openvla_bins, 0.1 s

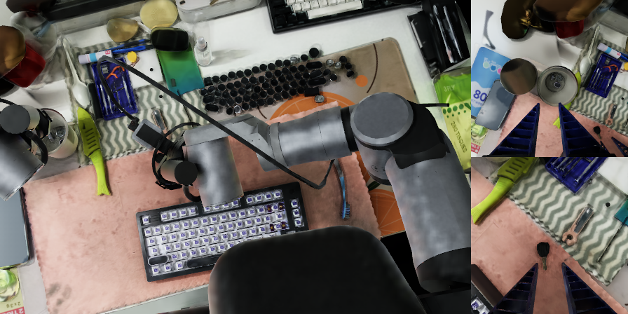R -128 0 1094, -39 -5 92, 53 -83 18, 36. L -365 -37 945, -24 -13 96, 76 -64 10, 29. Camera 1113, 0 -16 -99

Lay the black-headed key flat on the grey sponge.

125 128 128 129 127 124 90 128 128 128 128 128 128 72
